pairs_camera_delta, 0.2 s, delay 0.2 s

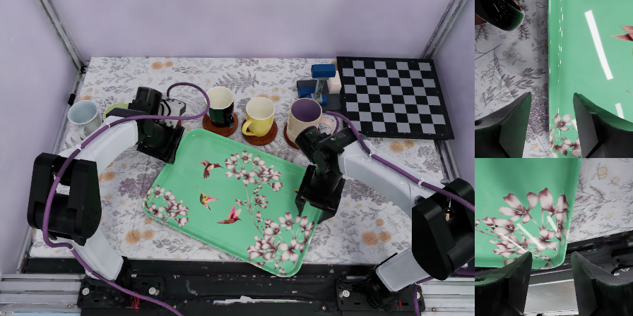R 179 135 917, -2 53 85, 92 35 -19, 44. L -199 -8 1031, 20 15 97, 90 36 -24, 43. Camera 948, -2 -51 -86

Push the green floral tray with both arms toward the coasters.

R: position x=+3 y=+31 z=-2 rotation rx=-3.8 ry=+1.9 rz=+1.2 grip=+1 | L: position x=+0 y=+0 z=+0 rotation rx=+0.0 ry=-0.1 rz=+0.0 grip=+1
